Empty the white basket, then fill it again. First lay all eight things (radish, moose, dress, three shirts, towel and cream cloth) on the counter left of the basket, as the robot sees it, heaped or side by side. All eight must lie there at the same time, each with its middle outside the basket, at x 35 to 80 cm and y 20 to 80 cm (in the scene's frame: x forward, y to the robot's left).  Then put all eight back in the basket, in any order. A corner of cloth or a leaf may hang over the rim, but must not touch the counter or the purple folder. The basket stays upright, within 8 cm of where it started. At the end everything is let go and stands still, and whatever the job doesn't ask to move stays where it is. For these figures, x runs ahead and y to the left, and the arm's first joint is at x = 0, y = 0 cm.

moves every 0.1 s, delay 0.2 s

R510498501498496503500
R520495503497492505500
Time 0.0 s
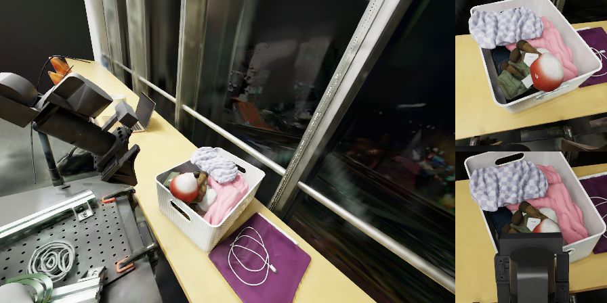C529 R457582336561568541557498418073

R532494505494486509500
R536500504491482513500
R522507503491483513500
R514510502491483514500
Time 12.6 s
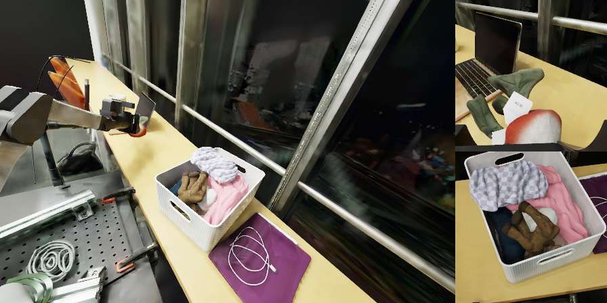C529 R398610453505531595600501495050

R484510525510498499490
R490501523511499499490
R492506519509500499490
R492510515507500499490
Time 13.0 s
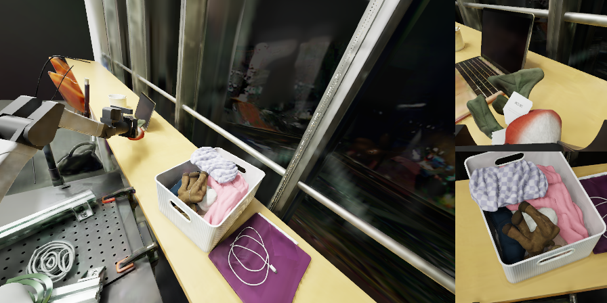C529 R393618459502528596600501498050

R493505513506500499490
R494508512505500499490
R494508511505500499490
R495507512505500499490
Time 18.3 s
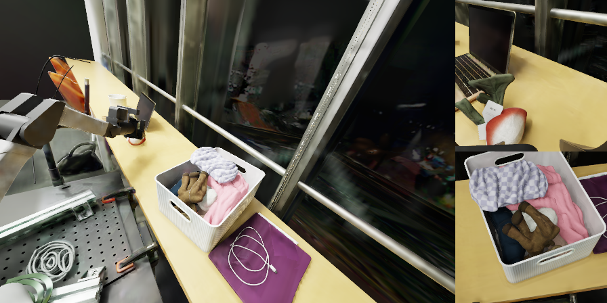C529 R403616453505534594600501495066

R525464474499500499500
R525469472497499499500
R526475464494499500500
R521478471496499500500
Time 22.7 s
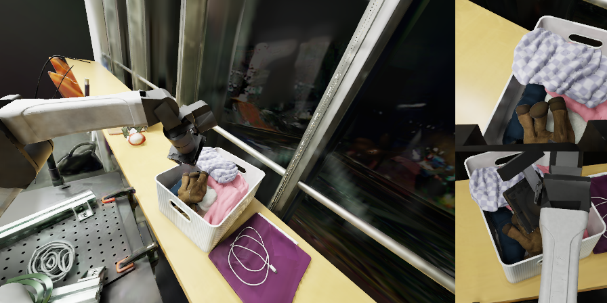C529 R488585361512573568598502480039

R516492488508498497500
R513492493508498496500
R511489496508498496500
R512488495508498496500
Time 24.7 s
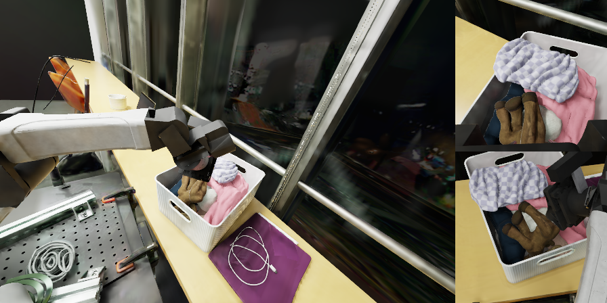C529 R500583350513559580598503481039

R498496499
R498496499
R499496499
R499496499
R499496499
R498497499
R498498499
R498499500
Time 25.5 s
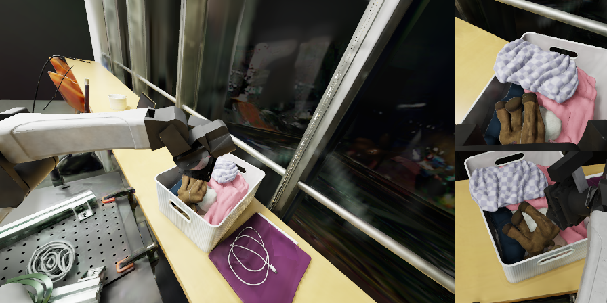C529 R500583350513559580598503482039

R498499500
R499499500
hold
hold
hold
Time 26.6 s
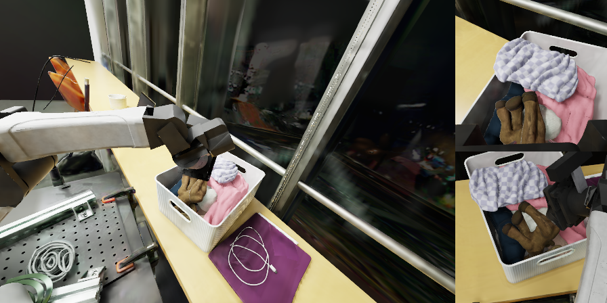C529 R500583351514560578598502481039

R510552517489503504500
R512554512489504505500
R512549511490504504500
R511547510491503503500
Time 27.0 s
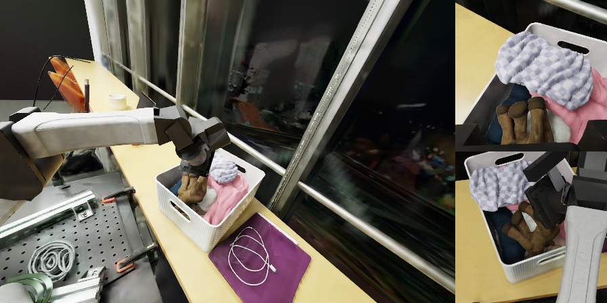C529 R498589358512566574599501484039

R510546511491503503500
R508539511493502502500
R506534509495502502500
R506528506496502502460
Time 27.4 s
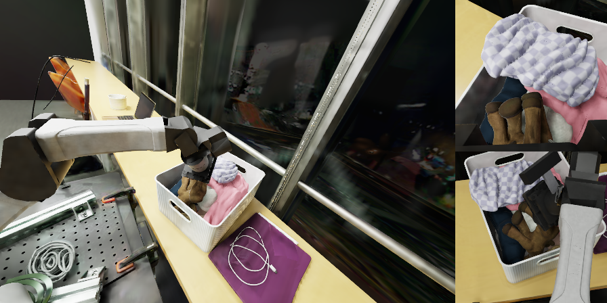C529 R500597359512571569598501482039

R506526503497502502460
R505523503497502503473
R503524502496502503494
R500526501496502505500
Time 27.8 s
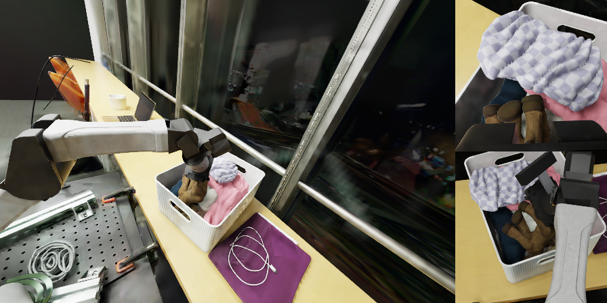C529 R501599361513571569598499482003

R500526500496502505500
R500525500496502505500
R498509499499501504500
R495492498503501503500
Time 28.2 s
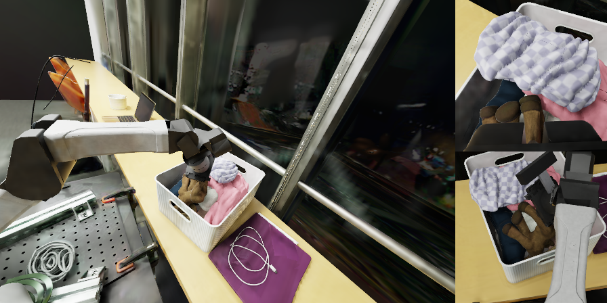C529 R502599361514571569598499481000

R492468496509500501500
R489446495514500500500
R486433496518499499500
R485421495520499496500
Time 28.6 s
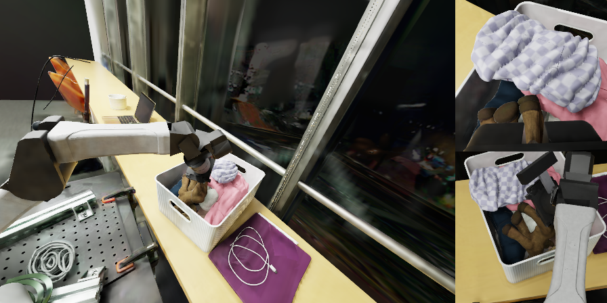C529 R502600362514571569598501480000

R488428497517498494500
R489442500513498494500
R492460502510497495500
R494469502508497496500
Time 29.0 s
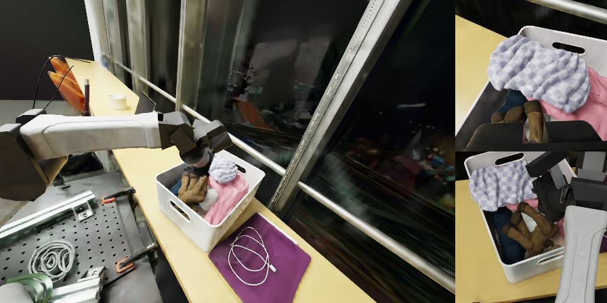C529 R500589360514563577598505478000

R496471501507498495500
R496471501506498495500
R497473499505499495500
R498476499504499495500
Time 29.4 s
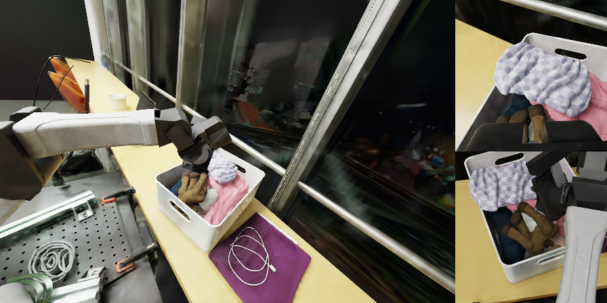C529 R499586361513560579598506480000

R500483499503499496500
R502492500
R502499501
R502503501
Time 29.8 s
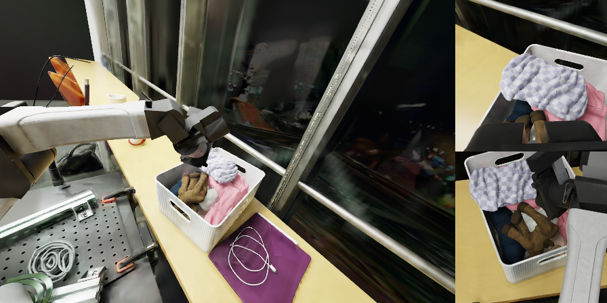C529 R498580360514556581598503481000

R502505500
R502505500
R502505500
R501505500
R501505500
R501505500
R501505500
R501505500
R503515495496501502519
R504523491493501502519
R505527488491501503517
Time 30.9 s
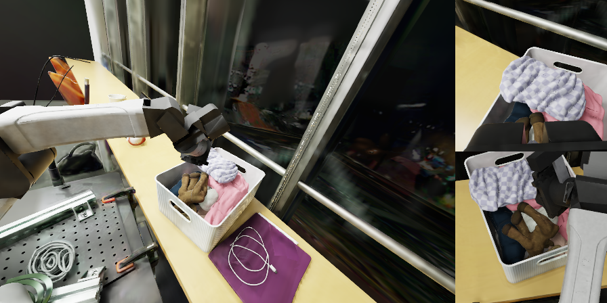C529 R498579361515555582598502481001

R504528486490502503519
R502525486491502503520
R500520487492502503512
R499518489493501503500
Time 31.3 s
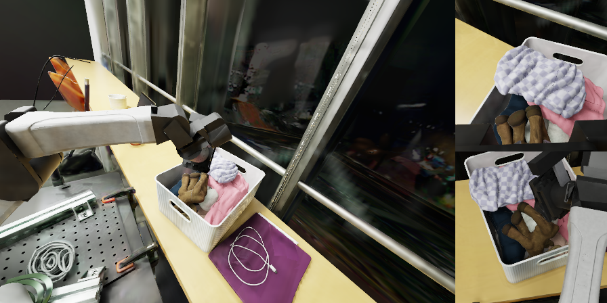C529 R500584359514560579598501481035

R499519489493501504500
R499520489493501504500
R500518489494502504500
R499514490494502503500
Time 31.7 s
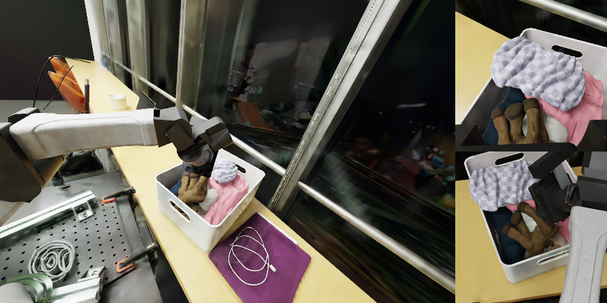C529 R500588357514563576598501481041

R499510492495502502500
R498510493496501502500
R498509495497501502500
R498509495497501503500
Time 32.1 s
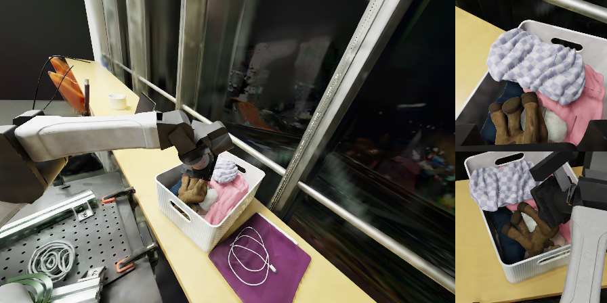C529 R501590356514566574598501481041

R497509495497501503500
R497509495497501503500
R498508496497501503500
R498507496498501503500
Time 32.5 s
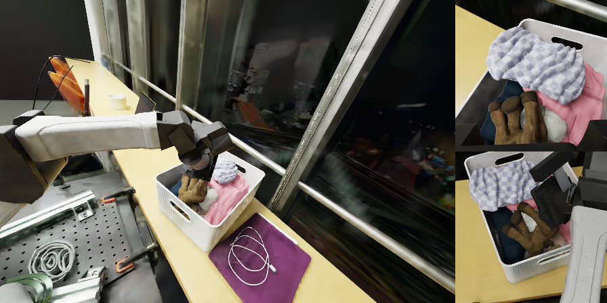C529 R501590355514566574598500481041

R498506497
R499502499
hold
hold
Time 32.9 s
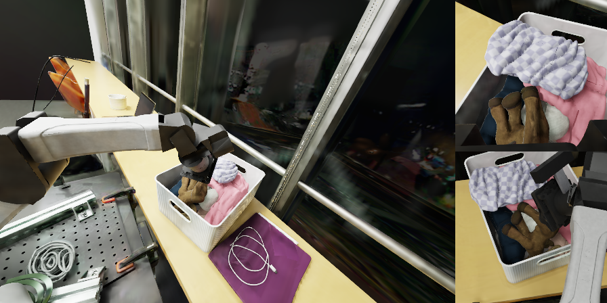C529 R500592354513568572598502480041

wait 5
R502507508
R504515516500499499500
R506521520499498499500
R508522522498499499500
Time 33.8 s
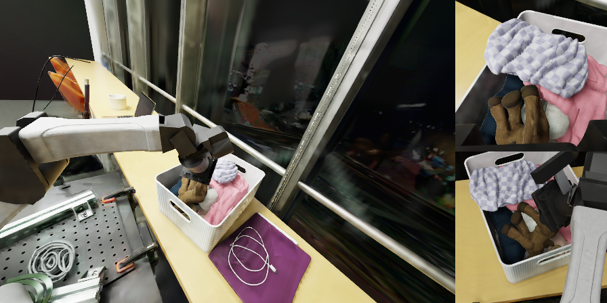C529 R500593354513569572598503480041

R508524522497499499500
R508523519497500498500
R509517517497500497500
R510515515497501496500
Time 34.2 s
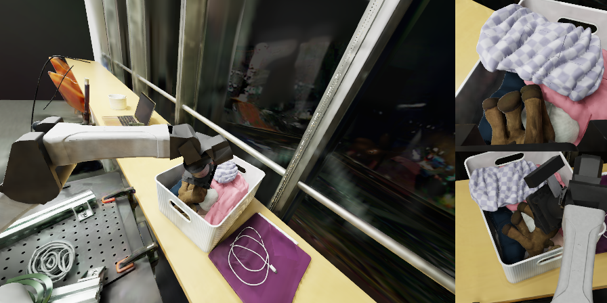C529 R500602358509572569598506481041

R508514513498501498500
R506512510
R505508507500501499460
R504506506500501499460
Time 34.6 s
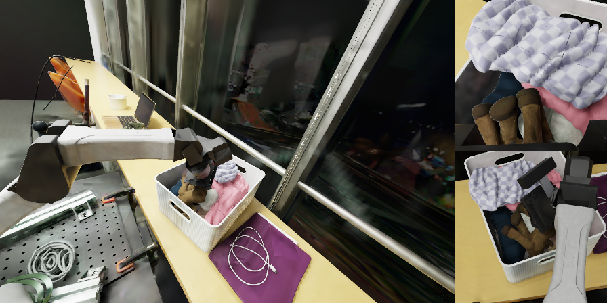C529 R502606361511573567598503482040

R501507505499500500473
R501507505499500500483
R501507505499500500483
R501506504500500501483
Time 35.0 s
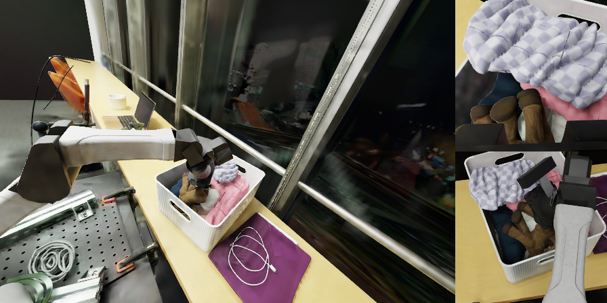C529 R503606362512573567598502481017

R499491503503500500490
R497474502507500499490
R494451500513500498490
R491429499519500497490
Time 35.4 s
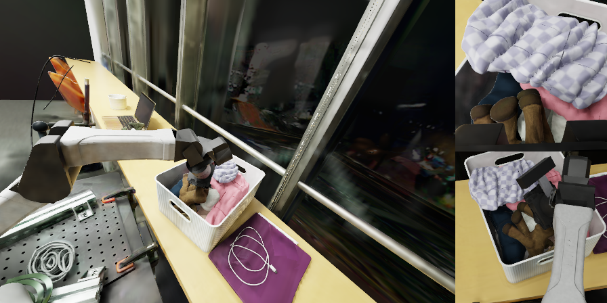C529 R503607362512573567598502481017

R488414500522499496490
R491420498519499494490
R491417498520498492490
R491433501516498493490
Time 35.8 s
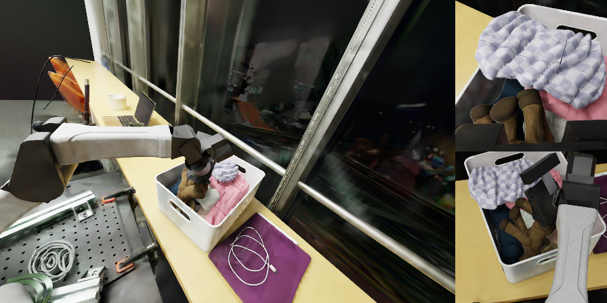C529 R501599362511568573598505480017

R492445502513497494490
R492455502510497495490
R493461501509498495490
R493462500508498495490
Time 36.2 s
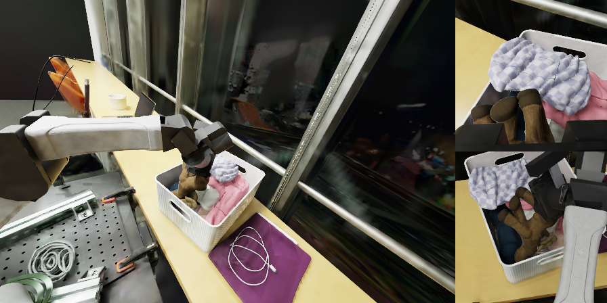C529 R501590362513561578598505480017

R494463500508498495490
R494466499507498496490
R496474499505499496490
R499485499502500497490
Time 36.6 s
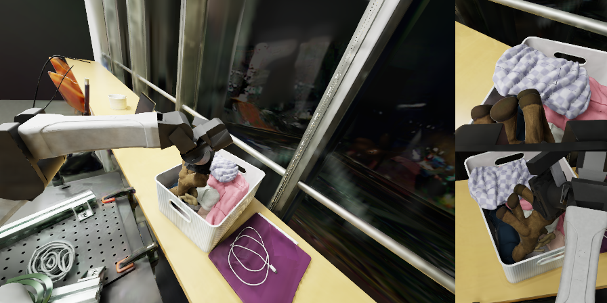C529 R500586363513557581598505481017

R501496499
R503504499
R503506499
R503506499
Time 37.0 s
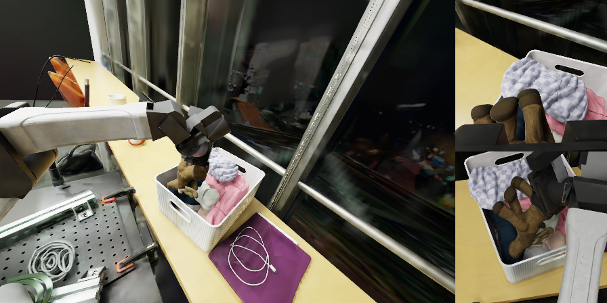C529 R499579363514553583598502482017

R503506499
R503505499
R503505499
R503505499
R503505499
R502505500
R502506500
R501507500
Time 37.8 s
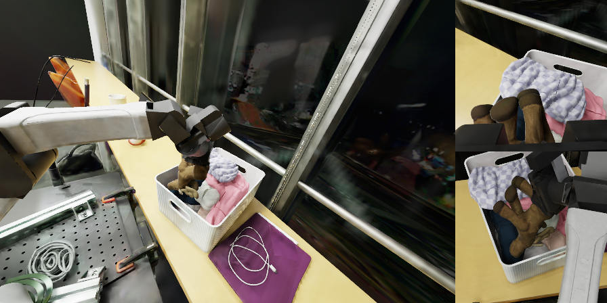C529 R499579362515554583598501481017

R500506500
R500504500
hold
hold
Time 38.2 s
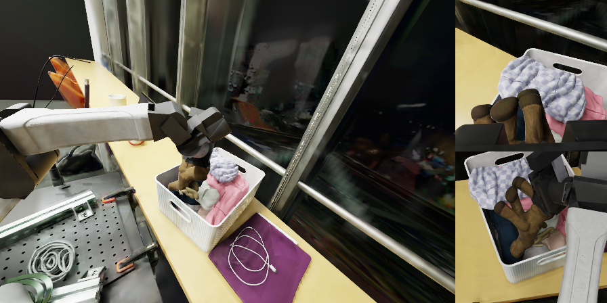C529 R500580362515554583598502481017

hold
R498486500504501500490
R496470500508502499490
R494448501513504498490
R491426502517505496490
R489429503515503495490
R477423513514504493490
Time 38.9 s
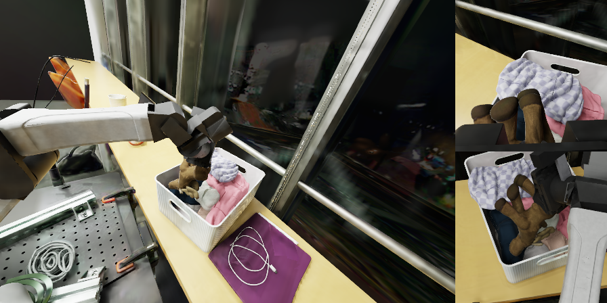C529 R501578362517552584597505478017

R466423522512505493490
R458439529507505496490
R455457536502504498490
R457475536498505500490
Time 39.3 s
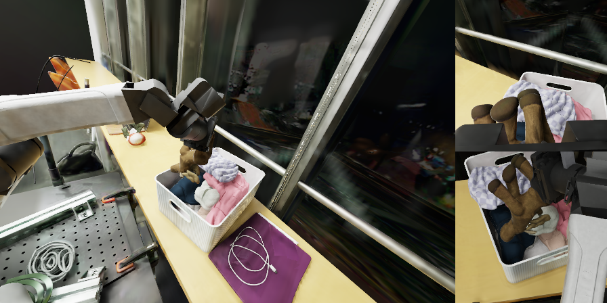C529 R497561364524543587596503472017

R473488522497506501490
R475491516497507501490
R472489516497508501490
R465488520496508501490
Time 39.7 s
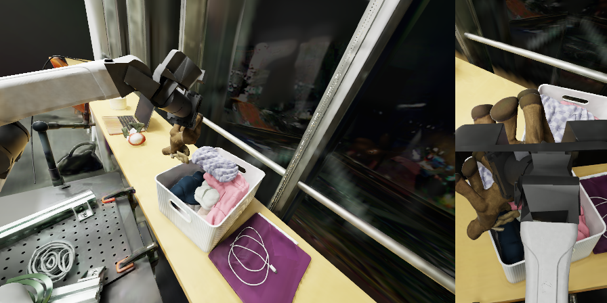C529 R485556377525544586596502472017

R469486516498506501490
R465486518499505501490
R466484517500506500490
R465482518500508499490
